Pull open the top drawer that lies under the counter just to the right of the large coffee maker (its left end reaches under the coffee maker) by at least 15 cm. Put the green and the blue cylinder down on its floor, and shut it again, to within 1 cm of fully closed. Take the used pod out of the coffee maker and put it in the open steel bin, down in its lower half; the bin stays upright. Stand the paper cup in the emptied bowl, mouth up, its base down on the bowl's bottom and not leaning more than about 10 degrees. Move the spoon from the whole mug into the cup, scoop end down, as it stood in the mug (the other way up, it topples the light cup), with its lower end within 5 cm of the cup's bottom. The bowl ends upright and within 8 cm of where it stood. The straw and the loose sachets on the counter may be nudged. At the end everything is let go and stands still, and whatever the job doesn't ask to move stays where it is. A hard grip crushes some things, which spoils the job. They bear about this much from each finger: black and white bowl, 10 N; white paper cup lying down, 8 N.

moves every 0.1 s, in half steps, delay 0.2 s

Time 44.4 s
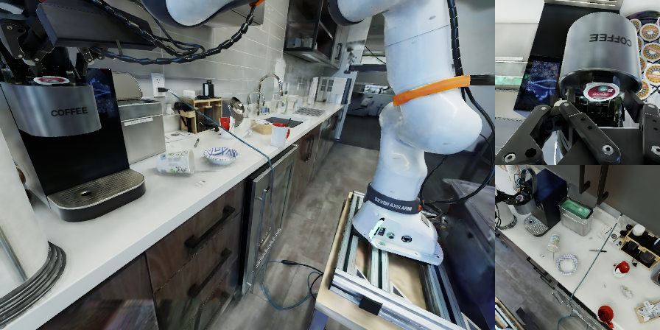C524 R410508356443570543447509416062e559453372

R475504497
R479498497
R480498495
R480498495
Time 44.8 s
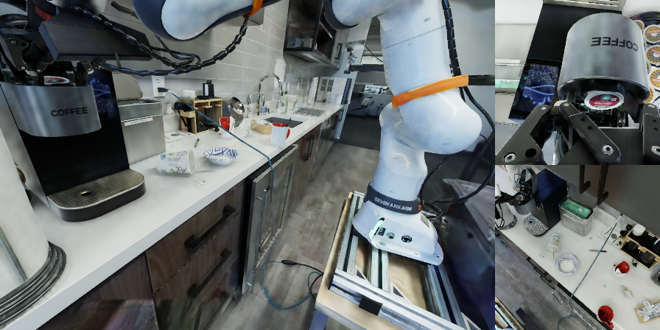C524 R409510357443570543447509415062e557455372

R483502494
R487502494
R494502495
hold
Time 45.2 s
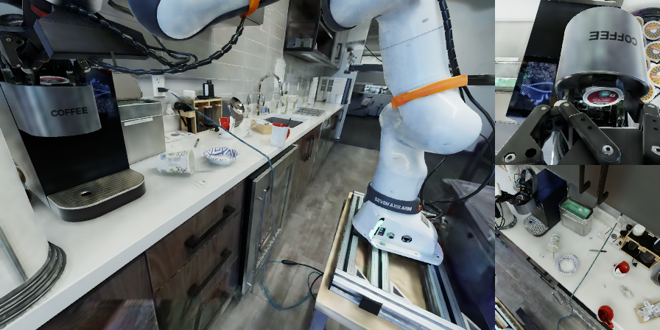C524 R407509357442569543447508415062e556456372

hold
R505498503
R506498505
R506500505
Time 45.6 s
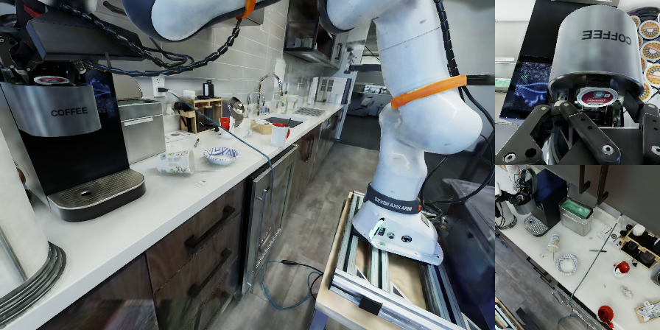C524 R406510356442570542448507415062e555457372

R505500504
R505498503
R504498502
R504498502
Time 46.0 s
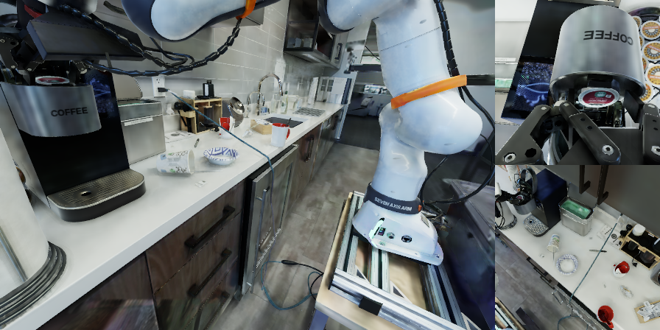C524 R406510357442570543447508416062e555457372

hold
R502498501500500500460
R502498501500500500460
R502498501500500500460
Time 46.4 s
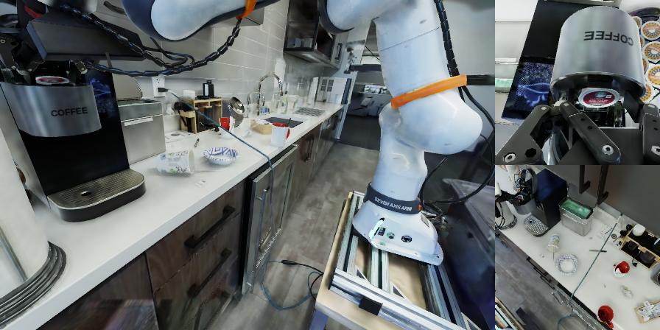C524 R406510357442570543447508416060e555457372

R504498502500500500460
R504500502500500500460
R504500502500500500460
hold
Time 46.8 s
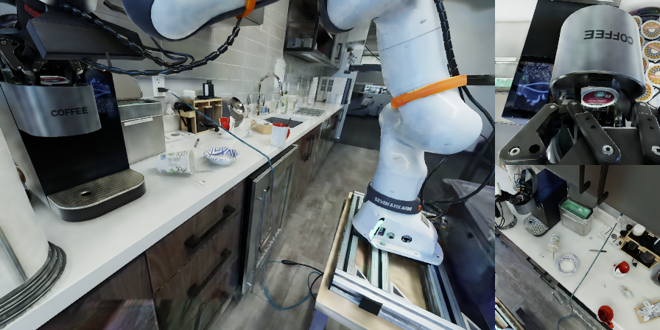C524 R406510357442570543447508416049e555456372

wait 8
R506476496
R511448492
R515422487
R519406483
R523424498
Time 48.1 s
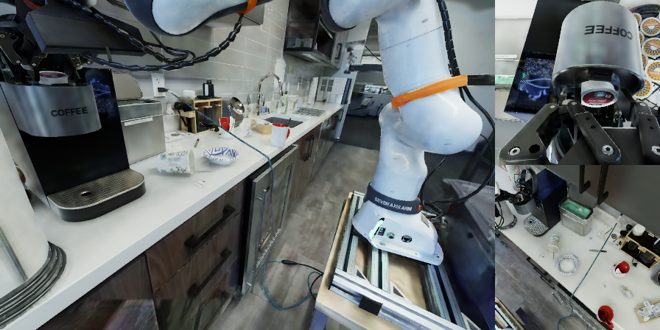C524 R407505356441568543447508416049e557455372

R526448515496500494490
R534482545495498493490
R541508571493496492490
R557524603490492493490
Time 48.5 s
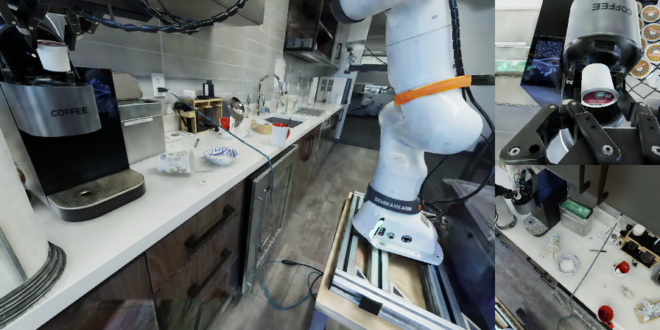C524 R411494357441568544446508416049e562452371

R570528621489490495490
R580528632488490497490
R588526634490490497490
R577526635490490497490
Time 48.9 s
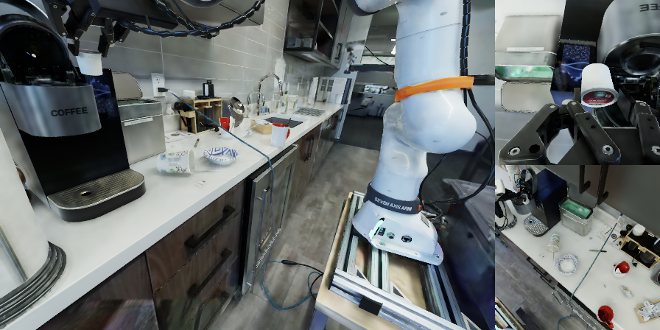C524 R418497377443572541447506415049e572446375

R563528635493490497490
R534530636492490498490
R505534636492490498490
R467536633491490500490
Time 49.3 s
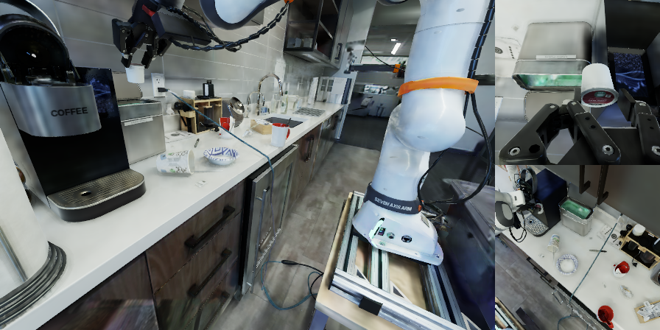C524 R429501401445574537448504415049e582442378

R435536629493490501490
R398538617493490501490
R368538611492490503490
R347538608491490505490
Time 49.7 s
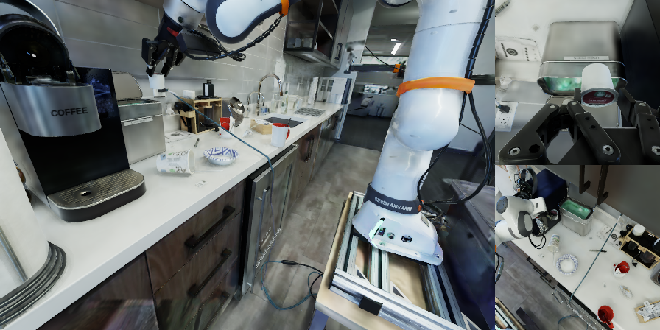C524 R430506424446576536449505414049e579444384

R340538609491490505490
R353534596492492503490
R371530582490494502490
R404518551492496503490
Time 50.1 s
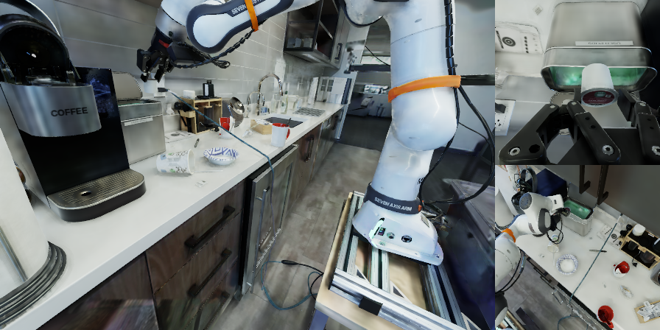C524 R417510438445576535451504413049e568451392

R430508524492496503490
R450502502493496501490
R461498492493496501490
R467498491495496502490
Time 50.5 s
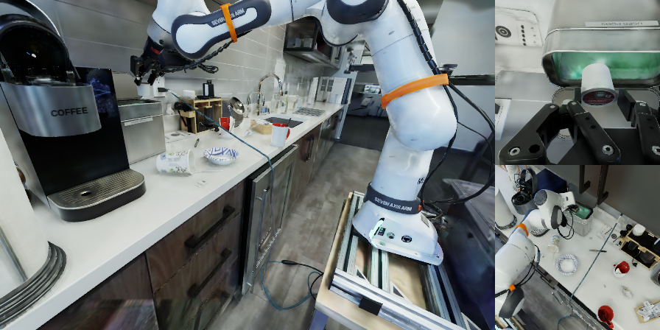C524 R407513447445576534451503413049e558460399

R470500492495496502490
R473500496495496502490
R479494503
R486488506
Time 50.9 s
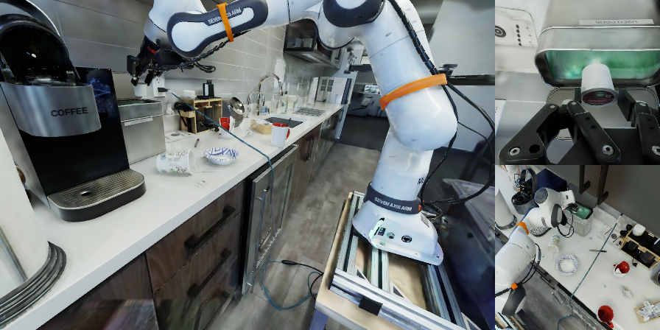C524 R404515445445577531452501412049e556463400

R494484508
R500486504
R504492502
R504498500
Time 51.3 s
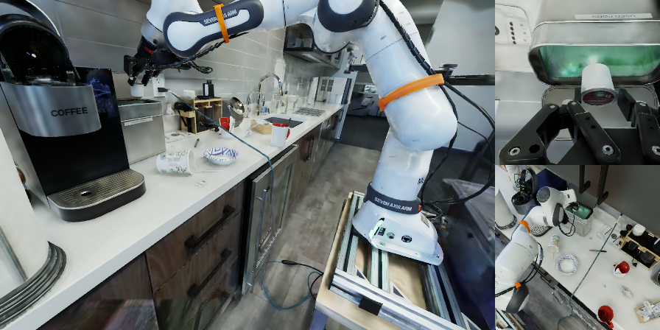C524 R402514446444577530453500412049e554465401

R505502498
R507502499
R506502501
R506502501
R505502498
R505502498
R505502498
R505500498
R504498500
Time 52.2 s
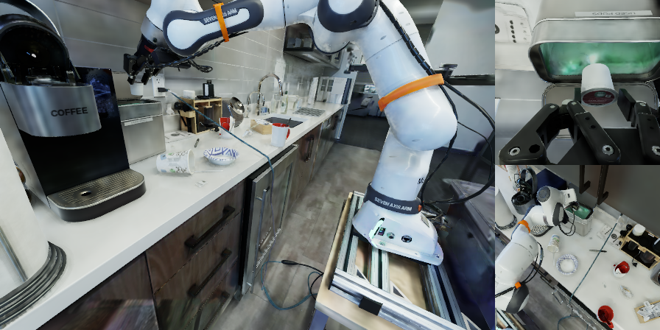C524 R402513446444577530453500412049e554465401

R504496500
R504496500
R503496499
hold
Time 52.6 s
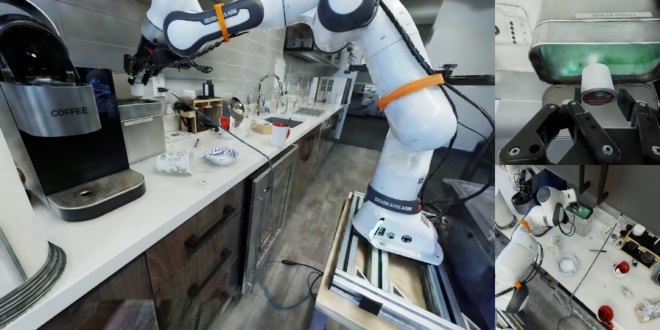C524 R402513446444577530453500412049e554465401

hold
hold
hold
hold
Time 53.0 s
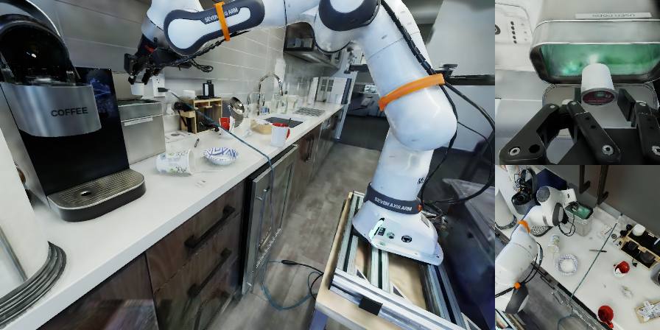C524 R403513446444577530453500412049e554465401

R488526505497498496490
R479552507495496491490
R466582510494496486490
R452600512490494484490
R439604515491494487490
R435604515492496489490
R435598515493498492490
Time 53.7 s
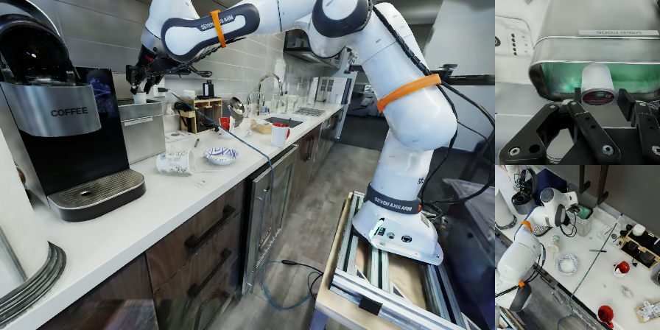C524 R402525447450582527455502411049e550471403

R439594515494498495490
R444584515
R448578515
R459552511
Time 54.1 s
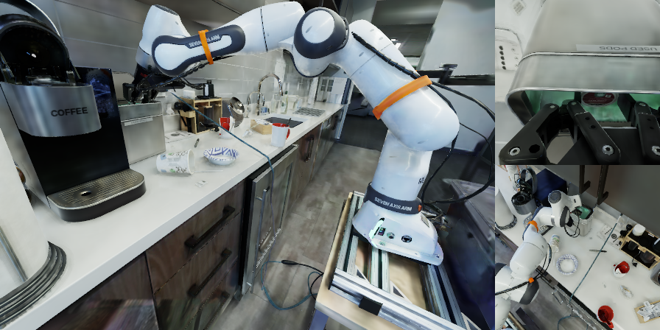C524 R396539449453585523456501410048e543483405

R470530507
R478514505502502501514
R483504503502502501513
R486504502502502501513
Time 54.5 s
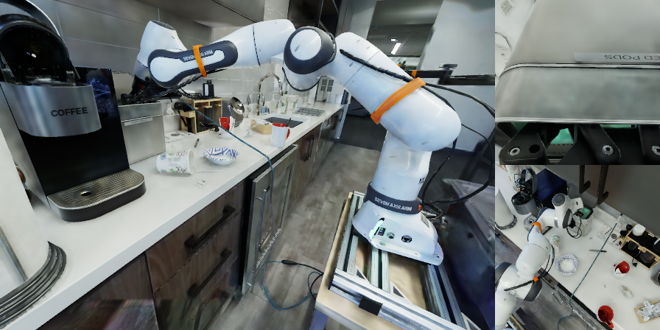C524 R393545450453585522456499410048e539490405

R486506502503500499507
R487504505
R488496507
R493490510
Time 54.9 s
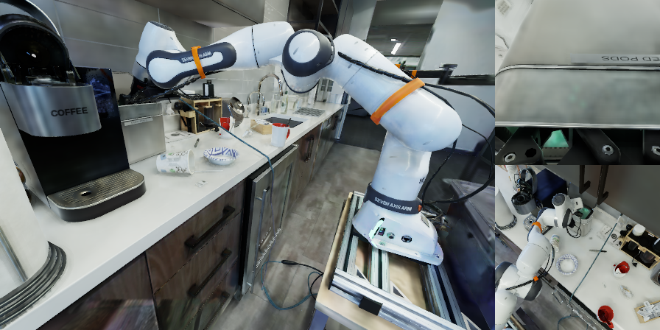C524 R392547449454586522457500410062e538492404

R497486512
R499484511
R501488507
R502494501
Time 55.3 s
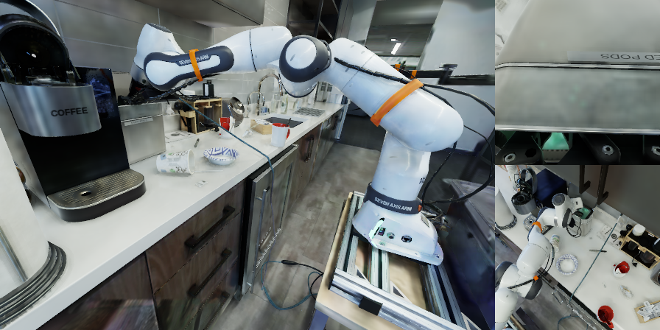C524 R391547450453585523456500410062e537495404

hold
hold
hold
hold
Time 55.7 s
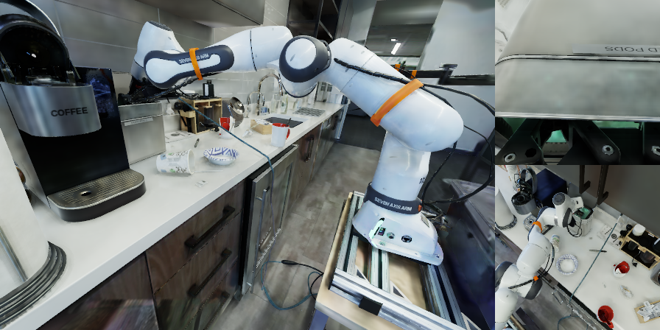C524 R391546451453585523456500410062e537495404

hold
hold
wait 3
R502496501
R502494501
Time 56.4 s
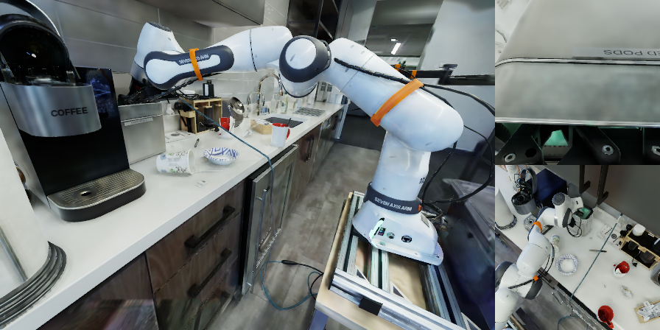C524 R391546450453585523456500410062e537494404

R511466496
R520440492
R528414489501502503500
R536400486502502505500
R546390482502502510500
R553386479505502513500
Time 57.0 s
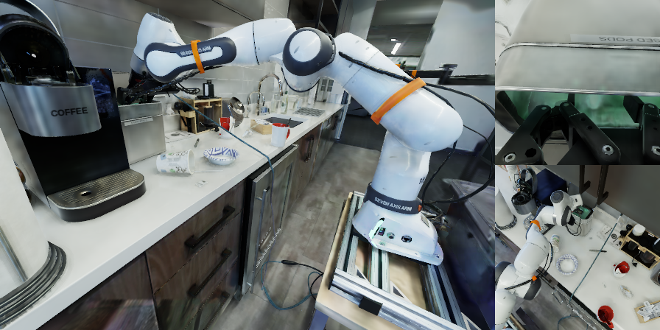C524 R393536449452584524457501410062e540487403

R563398475501504516488
R572412471498506517488
R581452466489508519491
R586486464478510518500
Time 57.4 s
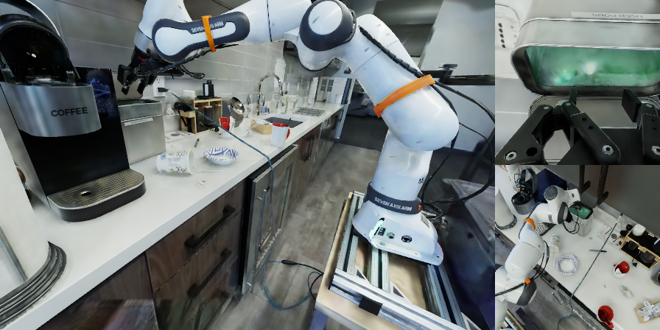C524 R397518447444579526456499410049e549473403

R601526456461514521500
R614548453449518522500
R631564446439522526500
R643570443431526527500
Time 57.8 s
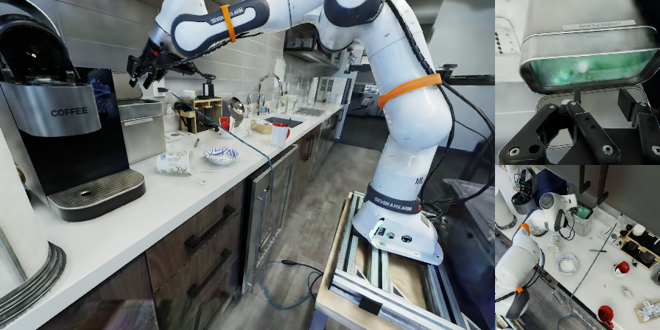C524 R406517442438576519454484413049e560461404

R644570441433524528500
R616550458453520519500
R607548463457518519500e588484538
R574526476468516516500
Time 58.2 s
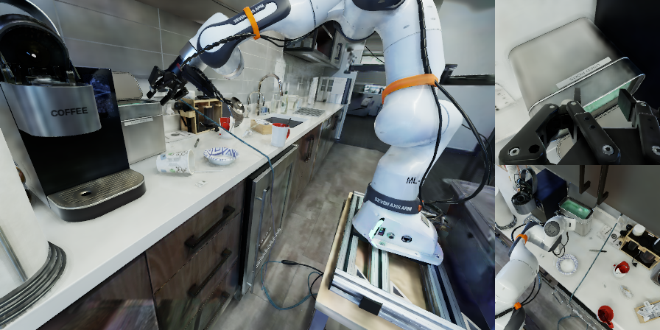C524 R426529433428570498450446432049e577453408

R580528468457518524500
R589534463445520531500
R602540459432524538500
R608538461425524544500
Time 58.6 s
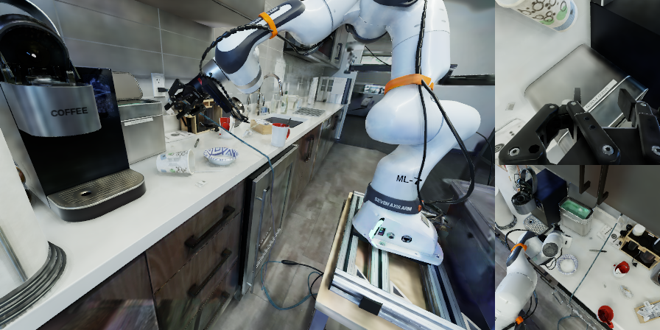C524 R438536427425566493448434446049e587453414

R593526465426524546500
R576512468431522546500
R539508475443518544500
R511510481452514539500
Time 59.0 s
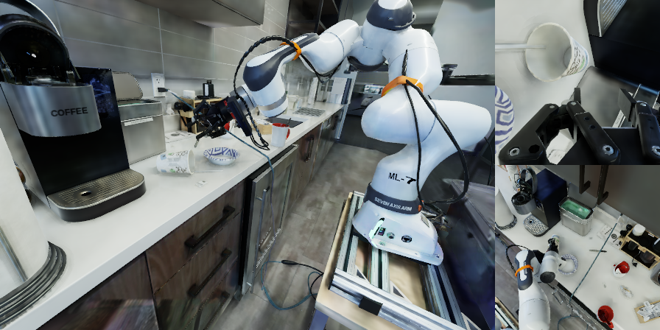C524 R459551419416553484451416478049e604472436

R478520494467512531500
R455534505478510523500
R453522515488508516500
R456508521494508513500
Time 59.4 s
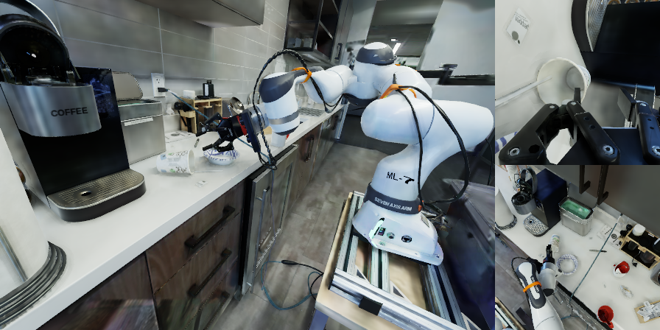C524 R463557413410539478461408495049e612496450

R463494531497508510500
R470488534499508506500
R475488537500508504500
R476488535500508504500
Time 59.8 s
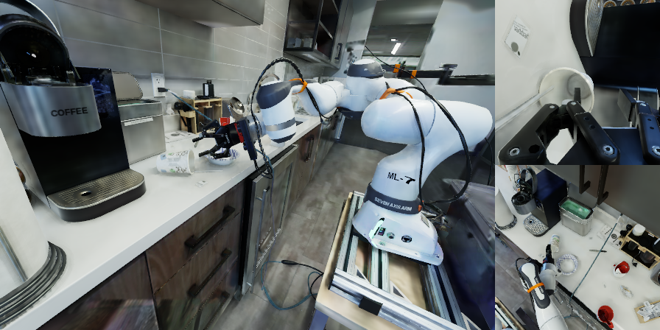C524 R460559411409536477464407498049e611505452

R479490530500508504500
R485492517498506504500
R490496506
R496498500
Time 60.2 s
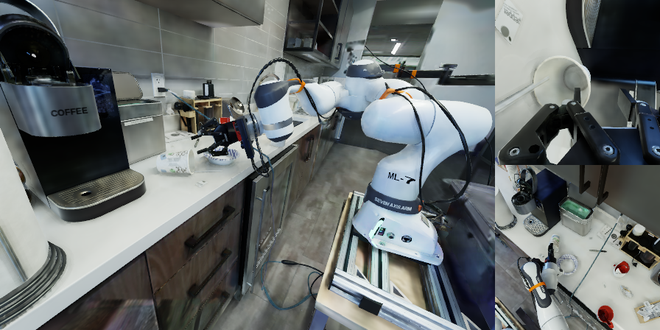C524 R457558416408534481465406498049e610506452

hold
hold
R504500500
R504500500
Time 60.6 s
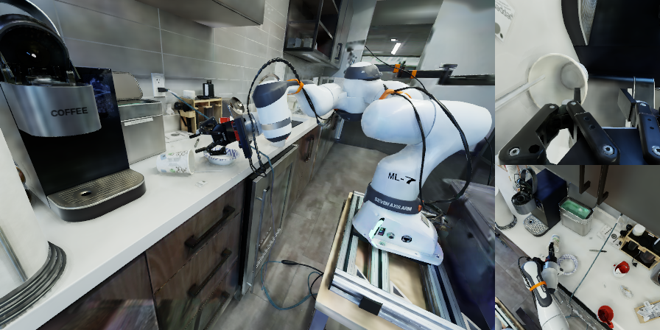C524 R456558416408533481466406500049e609508453

R504500500
R504500500
R504500500
R504500500
R504500500
R487508494
R470516488
R452522484
R437526483
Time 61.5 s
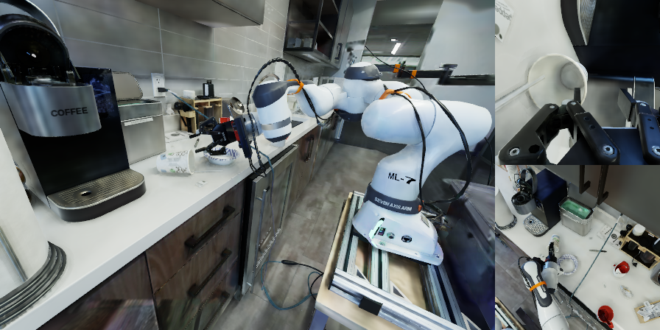C524 R456558415408533481466406500049e607508453

R429526486
R429526490
R446520496
R464516500
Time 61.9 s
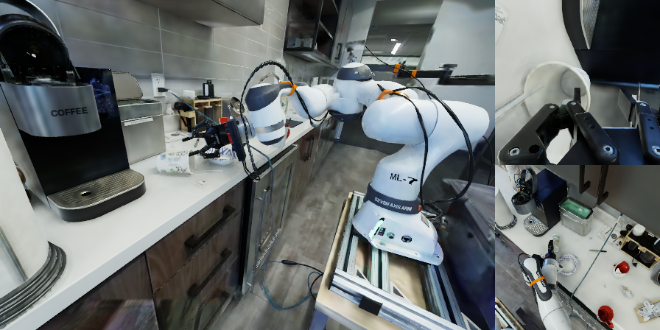C524 R449561412408534480465406499049e601509452

R480510504499502502460
R488508505499502502460
R491506505499502502463e494506499
R492506503499500502472e492504498
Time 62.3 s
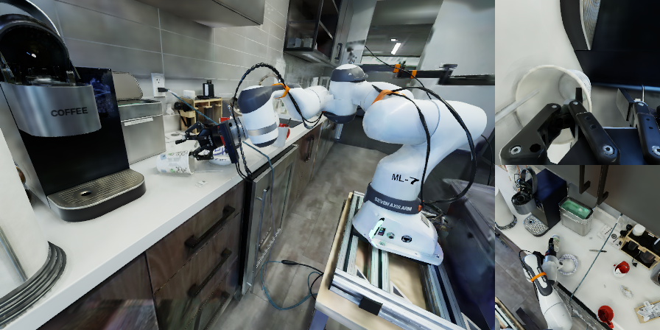C524 R446562412408534481465406499036e596511452

R494506499498500499482
R495506497498500499491
R495500497
R496500498
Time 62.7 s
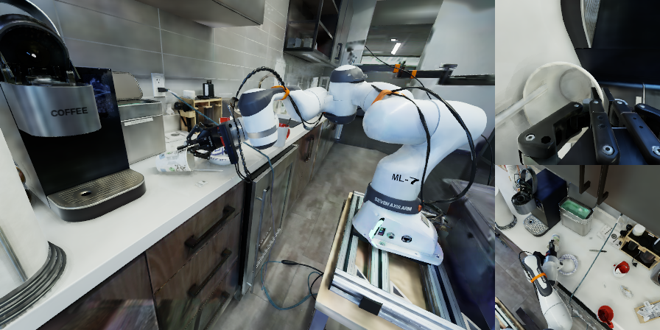C524 R445563413408534481466406500008e596511452

hold
hold
hold
hold
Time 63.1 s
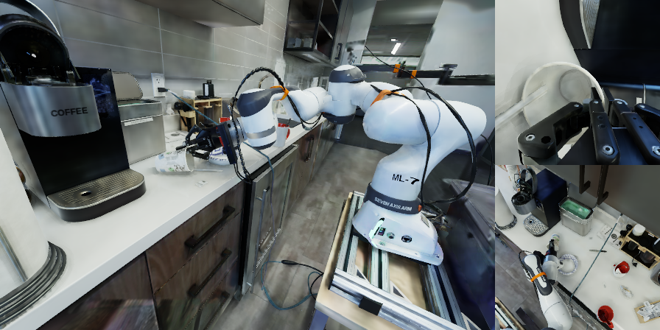C524 R444563412408534481466406500008e595511452

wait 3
R496482500501500507500
R487464498500500513500
R469452500500500518500
R451446501498500519500
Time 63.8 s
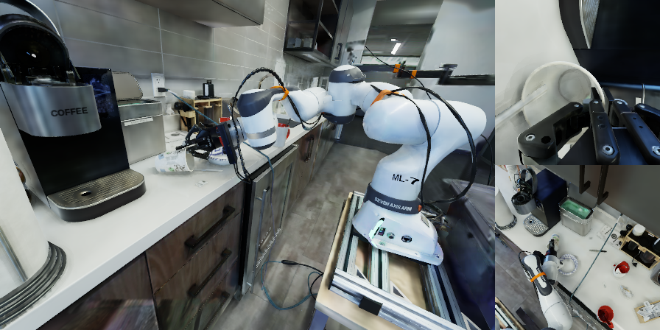C524 R444561412407532481467405499008e595512452

R446434501497502516500
R445426500497502514500
R462416501497500510500
R482410505497498505500
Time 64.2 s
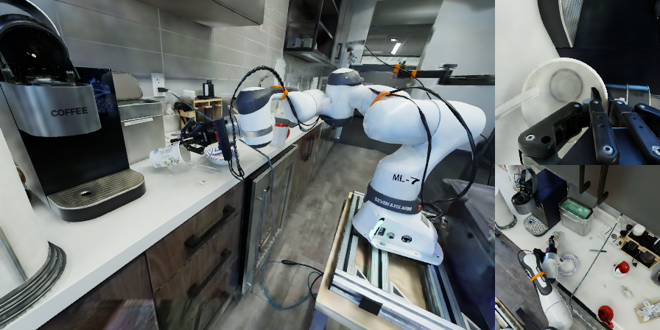C524 R438554412405525481475403499008e593513452

R515430520497492501500
R542452532499486497500
R580480555501478494500
R611498569502474492500
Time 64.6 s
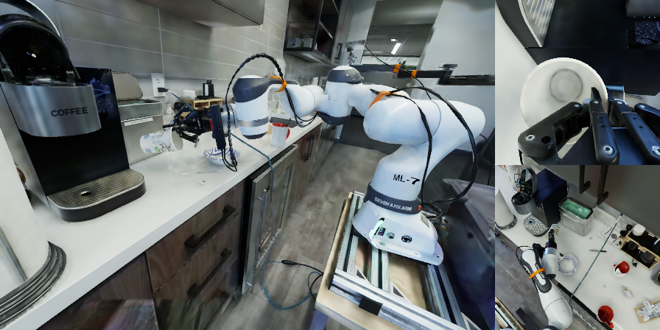C524 R436542413404520479480402499008e596511452

R631506575502470492500
R640506573503466495500
R639504566504464495500
R635500561505464498500
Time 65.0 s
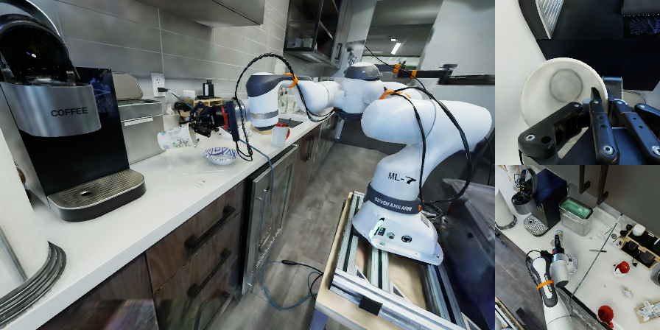C524 R448543424408523468477403498008e611508452

R629498558505464498500e623496466
R621498561507464499500e601498467
R617498566505464498500
R613498569503464499500
